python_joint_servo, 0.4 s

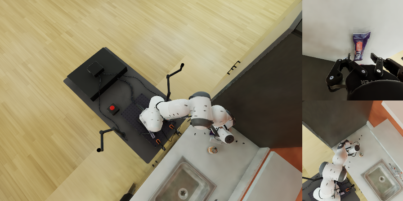R joints 35 36 -2 -120 51 145 -134, 429 342 25, -23 36 -91, -87 -50 2, 79. Camera 155 -225 1423, -23 25 -94, 75 67 0
arm.servo_j([0.604, 0.625, -0.038, -2.099, 0.884, 2.535, -2.336])
arm.gripper.move(0.079)

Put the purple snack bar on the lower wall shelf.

arm.servo_j([0.605, 0.644, -0.031, -2.096, 0.900, 2.576, -2.349])
arm.gripper.move(0.030)
